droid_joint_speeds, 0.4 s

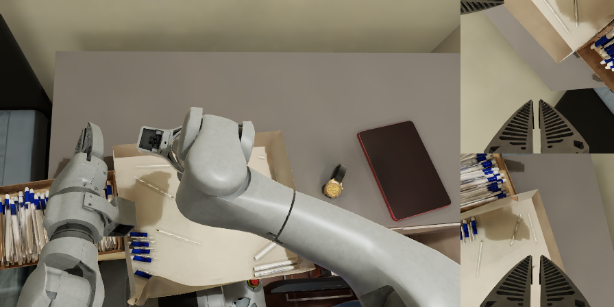R joints -6 -15 -83 -75 10 -75 54, 641 -38 130, 27 2 -96, 92 -31 25, 15. L joints 38 52 75 -118 71 38 -56, 693 141 193, 89 -3 -46, -34 63 -70, 11. Camera 372 27 881, 34 -19 -92, -14 -98 15

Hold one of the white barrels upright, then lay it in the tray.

[0.33, -0.04, -0.54, -0.22, 0.07, 0.03, 0.30, 0.87, -0.19, 0.06, 0.11, 0.01, 0.09, -0.40, -0.09, 0.90]
